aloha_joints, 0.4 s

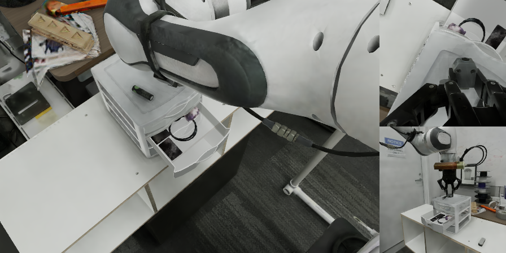R joints -8 20 -2 -98 1 119 -38, 647 -104 216, 1 0 -100, -47 88 0, 28. Camera 315 141 786, 35 -30 -89, -65 -76 0
[-0.132, 0.348, -0.032, -1.712, 0.015, 2.083, -0.671, 0.31]

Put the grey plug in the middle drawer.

[-0.092, 0.173, -0.049, -1.958, -0.002, 2.143, -0.407, 0.00]
